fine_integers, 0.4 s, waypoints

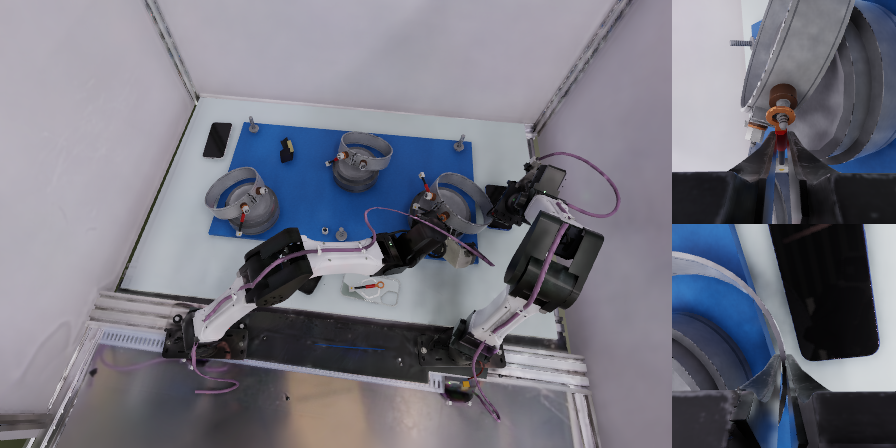R 363 -429 57, 59 3 -81, -36 -89 -29, 5. L 313 -250 116, 67 -63 -40, -47 6 -88, 8. Camera -149 -25 937, 47 3 -88, 3 -100 -1
36252,-42923,5662,-27545,6596,-8798,492,31319,-24954,11591,-12531,20560,-15295,824

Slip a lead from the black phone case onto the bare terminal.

36252,-42923,5662,-27545,6596,-8798,0,31979,-24052,11459,-12772,20049,-14700,0
